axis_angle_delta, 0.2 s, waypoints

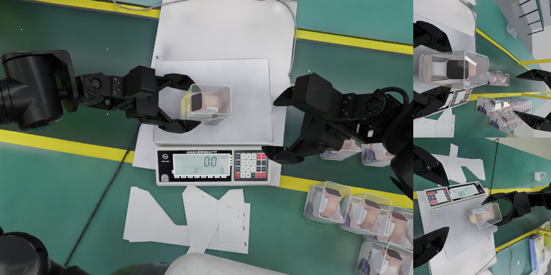R 389 51 291, -13 57 -81, 97 23 0, 86. L 378 203 203, 44 -69 -57, -86 -50 -7, 66. Camera 177 69 1008, 18 10 -98, 49 -87 0

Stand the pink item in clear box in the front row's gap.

right gripper: 8.6
left position: 0.1 -6.6 0.4; rotation: -0.25 0.11 -0.96 12.0; gripper: 2.5
